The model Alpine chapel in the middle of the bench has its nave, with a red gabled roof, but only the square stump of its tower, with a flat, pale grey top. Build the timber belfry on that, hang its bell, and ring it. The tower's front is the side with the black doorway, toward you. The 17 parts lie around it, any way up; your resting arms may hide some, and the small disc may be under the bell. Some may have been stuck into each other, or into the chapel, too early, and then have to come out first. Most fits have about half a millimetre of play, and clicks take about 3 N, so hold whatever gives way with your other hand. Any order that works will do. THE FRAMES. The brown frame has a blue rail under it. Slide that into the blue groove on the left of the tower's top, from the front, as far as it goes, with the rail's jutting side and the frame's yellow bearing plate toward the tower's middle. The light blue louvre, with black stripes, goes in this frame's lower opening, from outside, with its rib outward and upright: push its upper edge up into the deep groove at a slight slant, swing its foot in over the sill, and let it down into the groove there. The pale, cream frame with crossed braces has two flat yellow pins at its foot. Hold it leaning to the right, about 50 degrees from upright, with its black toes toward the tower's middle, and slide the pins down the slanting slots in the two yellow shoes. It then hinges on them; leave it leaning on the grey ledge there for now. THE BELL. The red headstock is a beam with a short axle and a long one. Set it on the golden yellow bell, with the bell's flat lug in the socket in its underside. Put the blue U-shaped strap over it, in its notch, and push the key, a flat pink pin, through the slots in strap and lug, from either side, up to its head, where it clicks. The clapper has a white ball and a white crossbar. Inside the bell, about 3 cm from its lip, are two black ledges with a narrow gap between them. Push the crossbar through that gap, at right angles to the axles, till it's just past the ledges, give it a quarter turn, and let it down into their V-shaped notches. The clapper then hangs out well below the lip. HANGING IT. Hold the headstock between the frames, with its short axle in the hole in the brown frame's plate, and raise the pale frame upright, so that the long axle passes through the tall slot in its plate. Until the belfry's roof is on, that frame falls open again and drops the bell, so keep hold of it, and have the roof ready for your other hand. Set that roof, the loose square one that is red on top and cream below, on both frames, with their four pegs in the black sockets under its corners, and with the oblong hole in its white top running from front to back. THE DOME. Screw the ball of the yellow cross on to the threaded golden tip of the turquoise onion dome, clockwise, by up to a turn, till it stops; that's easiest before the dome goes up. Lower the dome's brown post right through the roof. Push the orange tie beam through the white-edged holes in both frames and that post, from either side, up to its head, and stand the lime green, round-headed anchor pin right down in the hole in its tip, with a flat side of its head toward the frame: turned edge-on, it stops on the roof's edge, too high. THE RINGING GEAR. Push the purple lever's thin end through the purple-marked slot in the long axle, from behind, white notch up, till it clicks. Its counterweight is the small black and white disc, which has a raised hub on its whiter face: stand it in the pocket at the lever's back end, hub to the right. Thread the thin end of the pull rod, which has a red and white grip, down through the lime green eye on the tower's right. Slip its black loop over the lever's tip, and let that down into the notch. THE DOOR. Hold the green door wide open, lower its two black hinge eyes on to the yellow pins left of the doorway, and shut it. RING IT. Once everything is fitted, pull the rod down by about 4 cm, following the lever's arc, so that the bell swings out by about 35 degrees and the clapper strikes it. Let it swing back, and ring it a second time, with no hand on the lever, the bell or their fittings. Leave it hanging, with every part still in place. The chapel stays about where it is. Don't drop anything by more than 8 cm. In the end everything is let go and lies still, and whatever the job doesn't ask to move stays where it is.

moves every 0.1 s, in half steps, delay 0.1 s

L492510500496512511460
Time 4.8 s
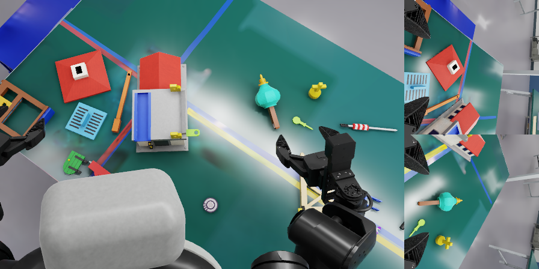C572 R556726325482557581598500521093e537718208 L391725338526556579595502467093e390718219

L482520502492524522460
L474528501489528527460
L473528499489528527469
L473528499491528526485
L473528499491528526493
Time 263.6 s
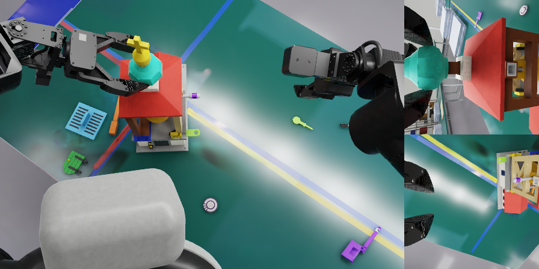C572 R550696345476589538514465592036e599646244 L472687344587550502497501600069e354634286

L500514500
L500514500
L500514500
L500514500
L500514500
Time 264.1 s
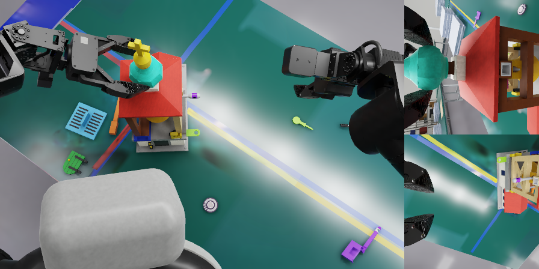C572 R550696345476589538514465592036e599646244 L472690344587550502497501600069e354635287

L500514500
L500514500
L500514500
L500510500
L500508500
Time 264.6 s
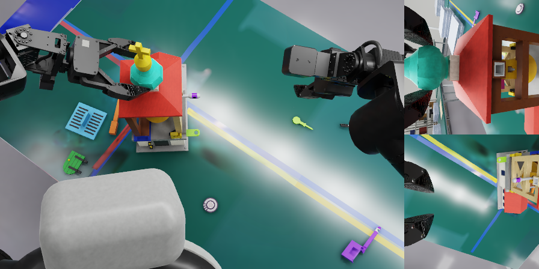C572 R550696345476589538514465592036e599646244 L471692344587550502497501600069e355635287

L500506500
L500504500
L500504500
L500504500
L500500500
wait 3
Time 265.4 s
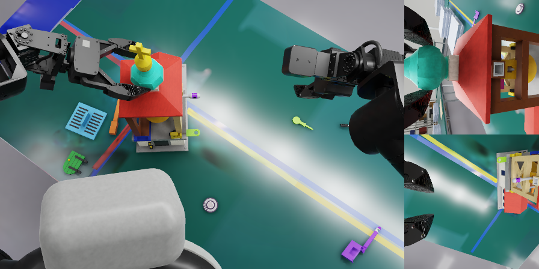C572 R550696345476589538514465592036e599646244 L472692344587550502497501600069e355635287

hold
L500500500500500500522
L500500500500500500522
L500500500500500500520
L502498500502500498511
hold
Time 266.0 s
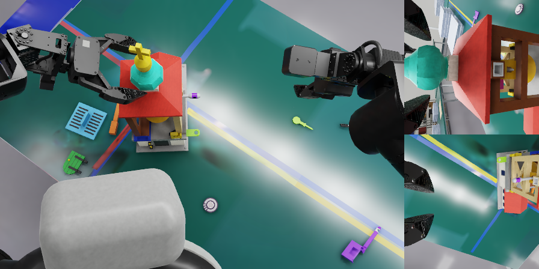C572 R550696345476589538514465592036e599646244 L472692344587550502497501600090e354635287

hold
hold
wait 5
L473486499
L449472498
L431470502498492502460
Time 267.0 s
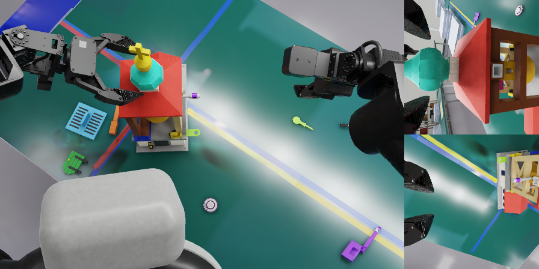C572 R550696345476589538514465592036e599646244 L467690344587550502498501600091e352636283

L430476498498484502460
L442480493498484502460
L448504486498480502473
L447528482497474505488
L459532480496478503495
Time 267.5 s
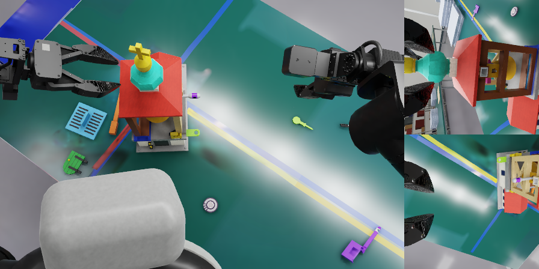C572 R550696345476589538514465592036e599646244 L450691341583553517478503598044e342641268

L465532480498478502500
L461542477497474505500
L469538478496478503500
L473538479496478503500
L469552478495474505500
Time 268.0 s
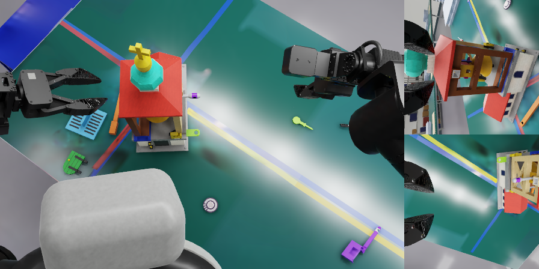C572 R550696345476589538514465592036e599646244 L443699338576556532460503592044e338648256

L475546478495480503500
L480548480496480503500
L476558484497472505500
L482554481495478503500
L486554482495480503500
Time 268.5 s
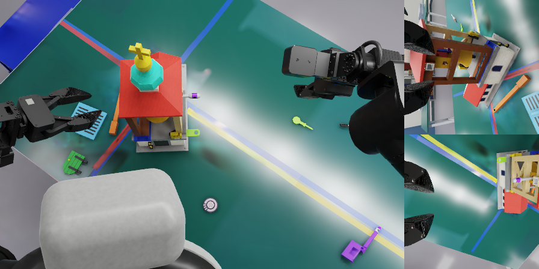C572 R550696345476589538514465592036e599646244 L436714334565560547439503579044e336655246

L484564489495474505500
L491556484495480503500
L495558485494480501500
L492566491495474503500
L497562484493480504500
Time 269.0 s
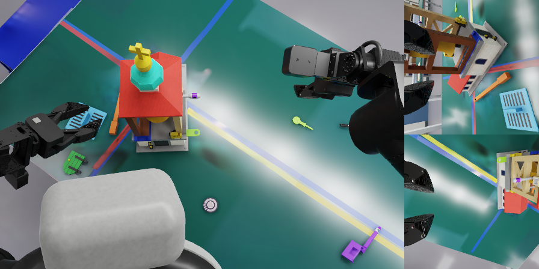C572 R550696345476589538514465592036e599646244 L432727334552563558424503565044e337656247

L501562485493480504500
L501570494495474505500
L500566488493482506500
L501570485491482506500
L497574496495474505500
